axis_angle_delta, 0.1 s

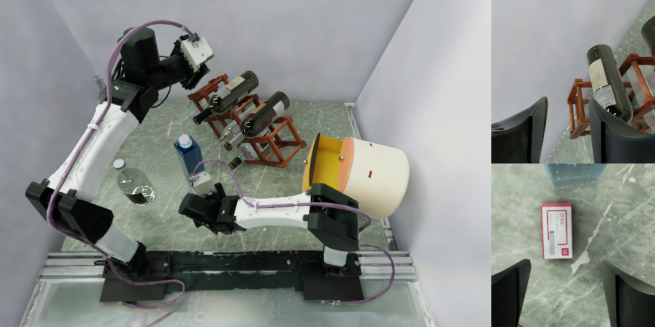R 171 88 73, 62 31 -72, 47 -88 3, 69. L 447 90 430, 71 -69 -14, -63 -54 -57, 40. Camera -126 -3 854, 52 -4 -85, -1 -100 4

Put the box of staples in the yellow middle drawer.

right position: -0.5 0.8 -0.3; rotation: 0.40 -0.01 0.92 1.6; gripper: 7.0
left position: 0.0 0.0 0.0; rotation: 0.32 0.95 -0.03 0.1; gripper: 4.0
